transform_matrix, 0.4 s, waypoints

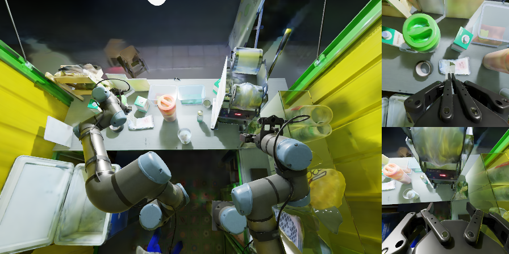R 371 -265 437, 49 -1 -87, 0 -100 1, 88. L 578 453 202, 19 3 -98, 17 -99 1, 4. Camera 118 4 1117, 38 2 -92, 5 -100 -1
right matrix: 0.870 -0.002 0.492 0.371 0.001 -1.000 -0.007 -0.265 0.492 0.007 -0.870 0.437; gripper: 0.088
left matrix: 0.967 0.171 0.190 0.578 0.169 -0.985 0.028 0.453 0.192 0.005 -0.981 0.202; gripper: 0.004

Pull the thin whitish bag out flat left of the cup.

left matrix: 0.968 0.164 0.190 0.540 0.161 -0.987 0.028 0.420 0.192 0.004 -0.981 0.324; gripper: 0.000
